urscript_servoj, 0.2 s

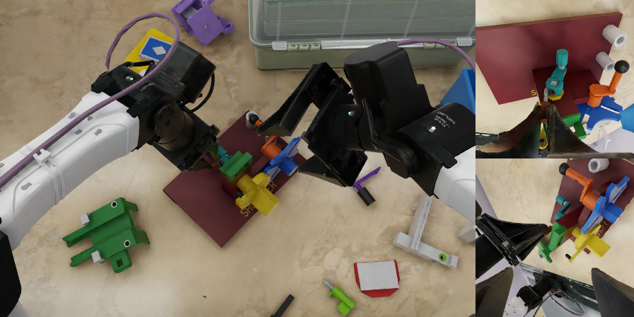R joints 27 81 66 -34 -16 64, 285 -60 199, 40 54 -74, -34 -66 -67, 89. L joints -34 103 80 -52 1 -81, 300 59 112, 20 -15 -97, 71 -66 25, 11. Camera 1 1 849, 38 1 -93, 0 -100 -1
servoj([0.4733, 1.4059, 1.1454, -0.5957, -0.2753, 1.1121]) # right
rq_move(3) # right
servoj([-0.5930, 1.7933, 1.4036, -0.9044, 0.0110, -1.4145]) # left
rq_move(225) # left

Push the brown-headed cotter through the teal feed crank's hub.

rq_move(1) # right
servoj([-0.5917, 1.7815, 1.4023, -0.8726, 0.0120, -1.4208]) # left
rq_move(255) # left
